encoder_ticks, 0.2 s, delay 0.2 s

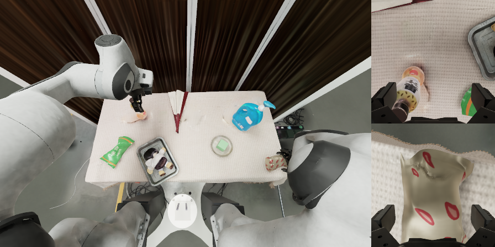R joints 2 19 -46 -147 69 154 -75, 294 -573 47, 24 4 -97, -94 -24 -24, 85. L joints -10 0 4 -123 0 122 36, 531 196 273, 0 0 -100, -100 -6 0, 85. Camera 182 -19 861, 38 0 -92, 2 -100 1
2072,2264,1528,371,2832,3801,1193,85,1932,2043,2099,647,2052,3440,2452,85

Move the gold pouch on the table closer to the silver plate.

2048,2305,1551,396,2867,3777,1177,85,1932,2043,2099,647,2052,3440,2452,85
